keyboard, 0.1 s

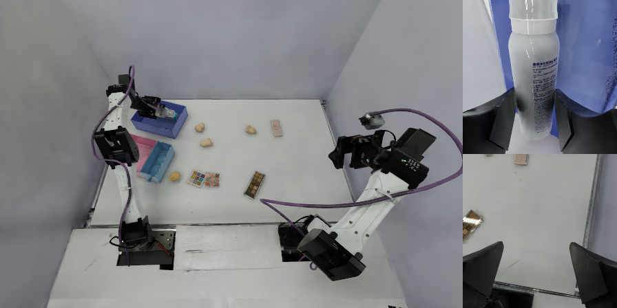R 383 563 351, -15 57 81, 98 -3 20, 86. L -368 754 711, 45 79 42, -23 55 -80, 44. Camera 855, 1 86 52, 100 -2 0

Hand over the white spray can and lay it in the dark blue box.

R> d2 r1 s1 L> f4 x44
